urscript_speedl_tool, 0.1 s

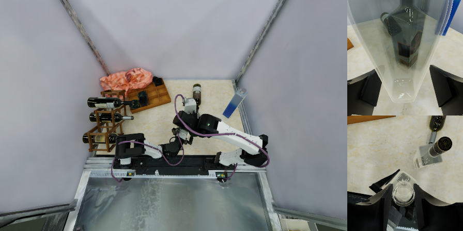R 60 677 331, -12 65 75, 99 0 16, 37. L 70 825 333, 50 0 87, 87 -2 -50, 86. Camera 973, -2 88 47, 100 2 0

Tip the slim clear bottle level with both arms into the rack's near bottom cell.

speedl(in_tool([0.002, 0.000, 0.004, -0.02, 0.01, -0.04]), a=5) # right
rq_move(255) # right
speedl(in_tool([-0.010, -0.003, 0.001, 0.02, -0.02, 0.01]), a=5) # left
rq_move(113) # left
